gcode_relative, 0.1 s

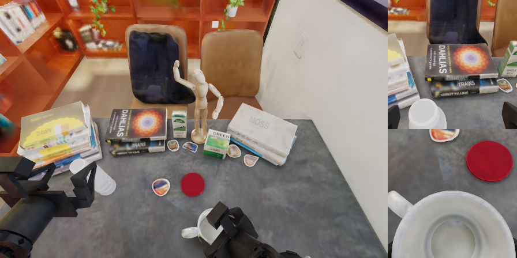R 345 -84 102, 48 47 -74, 68 -73 -2, 79. L 446 227 259, 93 -4 -36, -4 -100 2, 89. Camera 286 -26 606, 60 -3 -80, -3 -100 1

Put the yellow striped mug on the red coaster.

T1 G91 G1 X11.2 Y1.2 Z0.7 A-0.1 B-0.1 C4.1 S37.9
